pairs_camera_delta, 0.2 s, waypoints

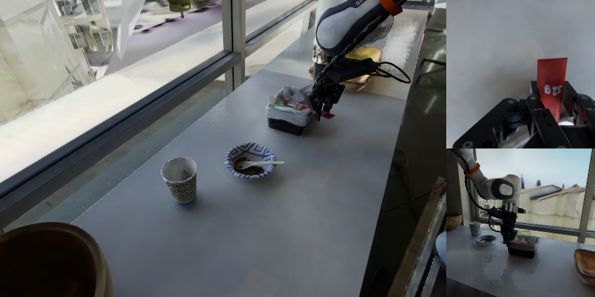R 309 -105 814, 10 82 56, -90 31 -30, 30. Camera 563, -5 -76 -65

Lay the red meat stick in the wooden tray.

position x=+3 y=+1 z=-2 rotation rx=+0.1 ry=-0.7 rz=+0.0 grip=-30
